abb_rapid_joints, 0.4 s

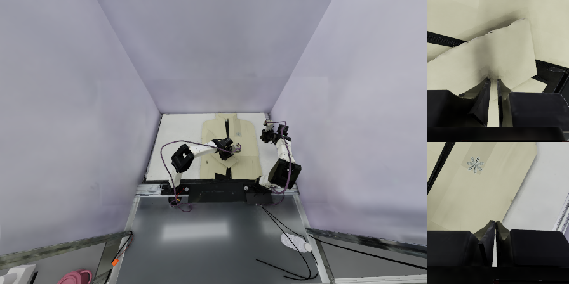R joints -23 81 60 -29 -35 -34, 356 -364 166, 71 32 -63, 41 -91 0, 0. L joints -56 116 86 -35 15 16, 226 -83 56, 1 -47 -88, -97 -24 11, 10. Camera -153 16 959, 51 0 -86, -1 -100 -1
T_ROB_R: MoveAbsJ [-22.8,80.7,60.2,-29.3,-34.9,-33.5], vmax, fine, tool0;
T_ROB_R: g_MoveTo 0.0;
T_ROB_L: MoveAbsJ [-55.7,116.4,86.0,-35.5,14.6,15.9], vmax, fine, tool0;
T_ROB_L: g_MoveTo 10.2;

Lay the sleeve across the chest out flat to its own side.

T_ROB_R: MoveAbsJ [-22.8,80.8,60.2,-29.3,-34.9,-33.5], vmax, fine, tool0;
T_ROB_L: MoveAbsJ [-50.1,100.2,73.5,-20.1,27.9,15.3], vmax, fine, tool0;
T_ROB_L: g_MoveTo 0.0;
